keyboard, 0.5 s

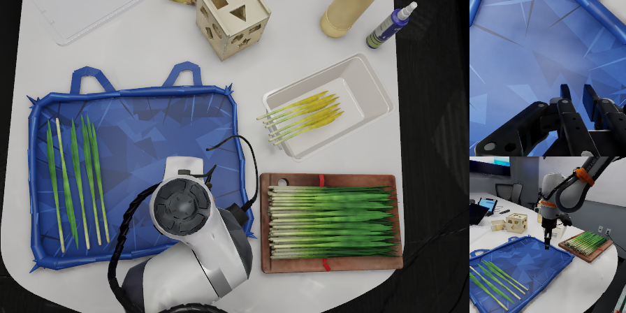R -6 732 8, 0 100 1, -73 0 -68, 20. Camera 853, 15 97 17, 99 -15 0

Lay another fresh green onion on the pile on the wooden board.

> a131 f23 e19 x1
